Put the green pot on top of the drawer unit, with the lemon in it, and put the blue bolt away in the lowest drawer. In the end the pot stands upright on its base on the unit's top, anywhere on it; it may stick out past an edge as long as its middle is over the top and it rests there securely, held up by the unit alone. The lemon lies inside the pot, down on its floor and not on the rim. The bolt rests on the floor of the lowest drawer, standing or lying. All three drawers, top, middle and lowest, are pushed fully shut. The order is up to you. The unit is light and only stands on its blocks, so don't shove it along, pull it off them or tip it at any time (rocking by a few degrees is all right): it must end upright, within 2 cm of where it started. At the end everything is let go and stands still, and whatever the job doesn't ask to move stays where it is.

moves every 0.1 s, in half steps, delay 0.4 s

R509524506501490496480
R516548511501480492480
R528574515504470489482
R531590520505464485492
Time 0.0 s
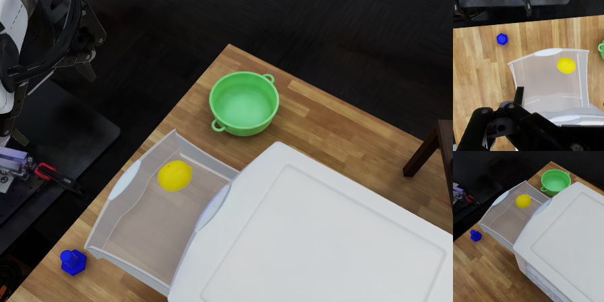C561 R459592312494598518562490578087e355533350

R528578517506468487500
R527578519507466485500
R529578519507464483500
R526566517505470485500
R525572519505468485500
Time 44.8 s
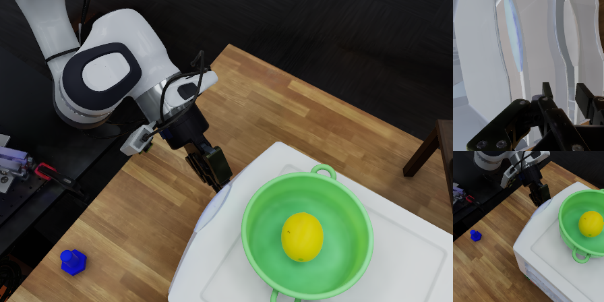C561 R503674321554553434466585541030e391588415

R486530463488498490500
R495526471491496492500
R500526478495496495500
R500522486
R505522493
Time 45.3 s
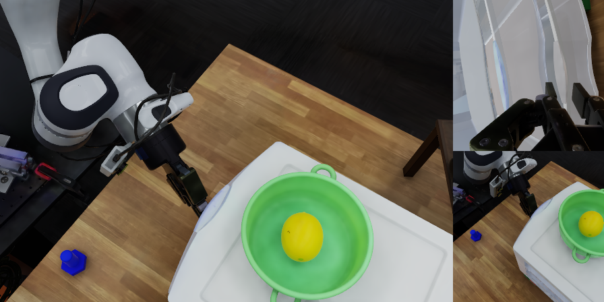C561 R495679313555546431471589536027e389600419

R509522497
R514524502
R516526503
R518528501
R515526505
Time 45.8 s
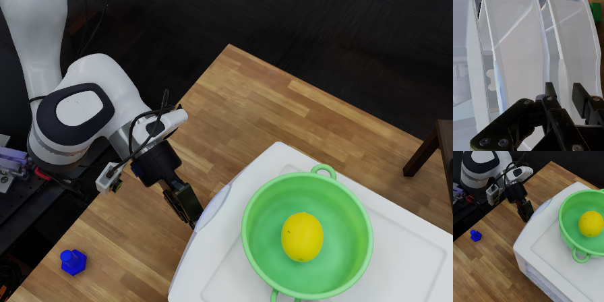C561 R494680307557541429473591531027e391611420

R511524508
R510522510
R510522510
R510522510
R510522510
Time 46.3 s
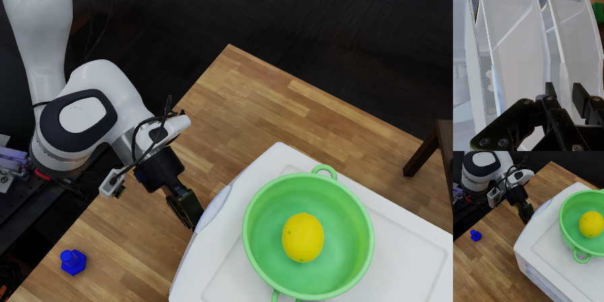C561 R495681305557541429473591531027e394613419

R510520510
R505512507
R501502506
R497498506
R495496503
R495496503
R495496503
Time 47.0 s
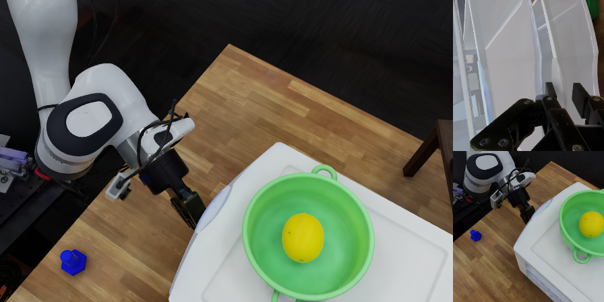C561 R497685306558542430473591532027e395614418

R495496503
R495496503
R495496503
R494496501
R494496499
R496496499
R498498498
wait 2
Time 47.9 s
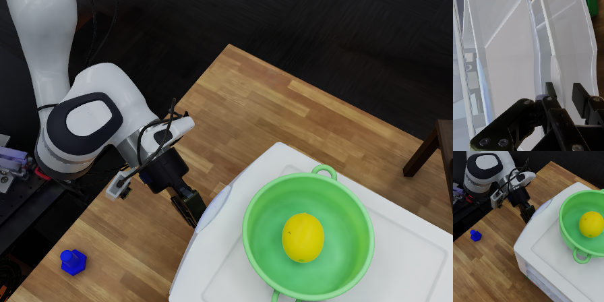C561 R497685306558542431473591532027e395614418

R500498500500502500473
R500498500500502500473
R500498500500502500475
R500500500500502500485
R500500500500502500492
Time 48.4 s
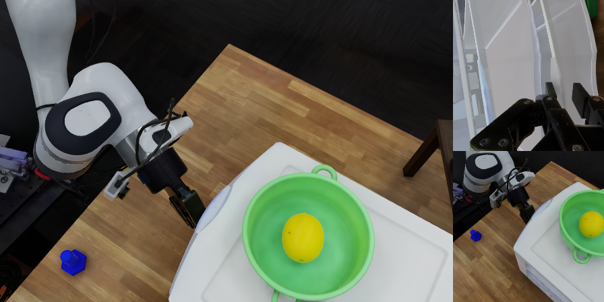C561 R496684306558542430473591532026e394614419

R500500500500502500492
R500500500500502500492
hold
hold
hold
hold
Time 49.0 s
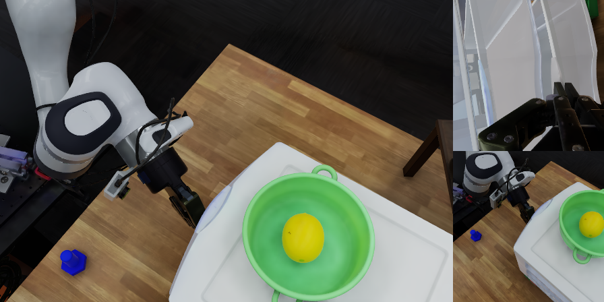C561 R496684306558542430473591532008e394614419

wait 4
R486500510
R470498519
R445500535
R423500550
R432500541
R425500546
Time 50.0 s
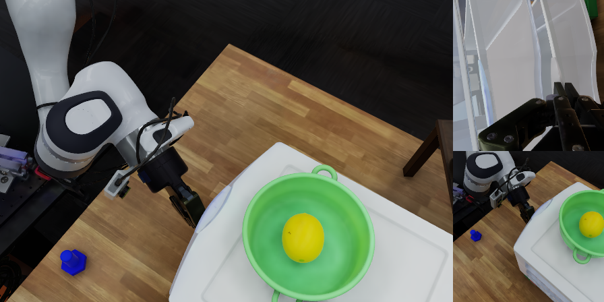C561 R496684306557542430473591532008e393613419

R423500548
R434500540
R430500541
R432500539
R435500538
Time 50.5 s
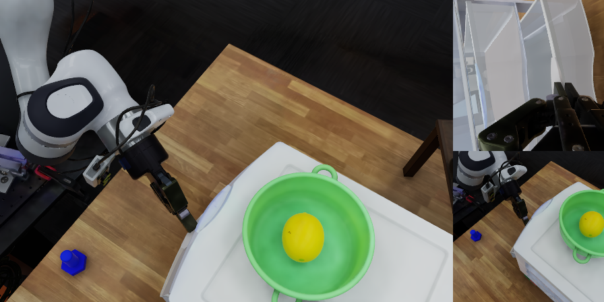C561 R486684313557542429473591532008e381612423

R451500528
R455500525
R462498520
R464500518
R467500517
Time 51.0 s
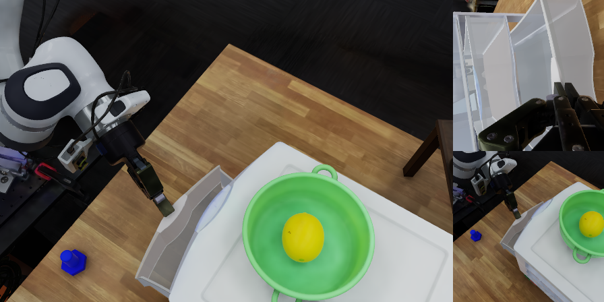C561 R475685320557542429474591532008e367609426

R471500515
R473500514
R474500512
R476500512
R478500510
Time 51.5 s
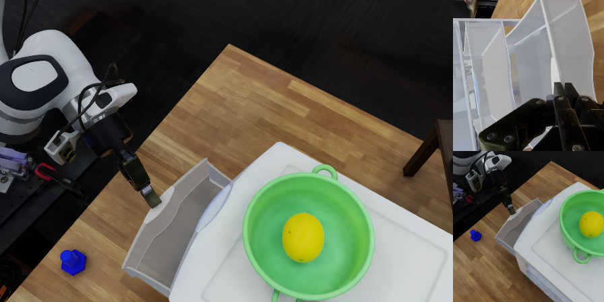C561 R470685324557542429473591532008e359606426

R483500507
R487500504
R489500502
R492500501
R494498501
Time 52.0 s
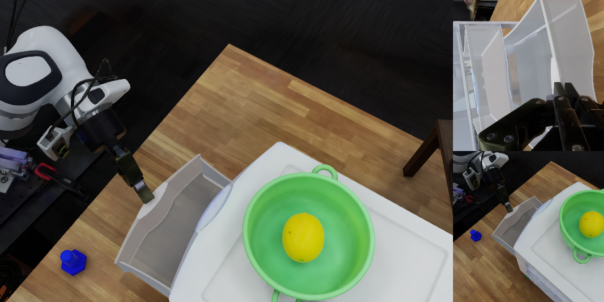C561 R467685326557542429473591532008e354604425

R494498499
hold
hold
hold
hold
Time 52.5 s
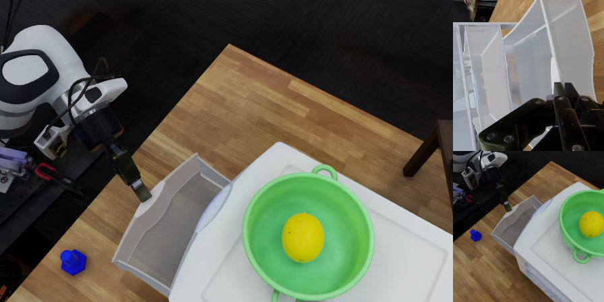C561 R465685326557542430473591533008e352604425

hold
hold
hold
hold
hold
